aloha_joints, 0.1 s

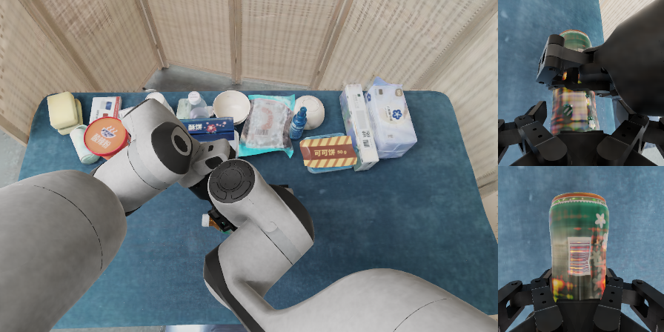R joints 5 1 27 -145 -13 139 88, 379 -39 125, -1 -17 -99, -100 1 1, 49. L joints -28 13 15 -130 -48 107 51, 385 3 158, -48 -58 -66, -81 1 58, 85. Camera 255 -1 841, 35 -2 -94, 0 -100 2
[-0.485, 0.220, 0.256, -2.261, -0.836, 1.859, 0.882, 1.00, 0.080, 0.017, 0.476, -2.526, -0.225, 2.428, 1.534, 0.58]

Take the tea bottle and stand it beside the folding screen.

[-0.485, 0.234, 0.255, -2.264, -0.840, 1.879, 0.885, 1.00, 0.078, -0.004, 0.474, -2.536, -0.221, 2.426, 1.527, 0.47]
